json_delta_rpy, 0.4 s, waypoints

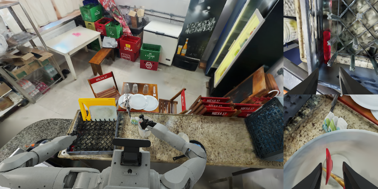R 570 -49 206, 45 38 -81, 63 -78 -1, 34. L 342 625 143, 7 32 -95, 7 -95 -31, 34. Camera -52 -39 1439, 64 1 -77, 5 -100 3

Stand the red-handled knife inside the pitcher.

{"right": {"position": {"x": 6.5, "y": -5.0, "z": 6.5}, "rotation": {"roll": -0.5, "pitch": -1.1, "yaw": -0.6}, "grip": 0.39}, "left": {"position": {"x": -1.2, "y": -0.5, "z": -10.5}, "rotation": {"roll": 0.1, "pitch": 0.7, "yaw": 0.5}, "grip": 0.39}}
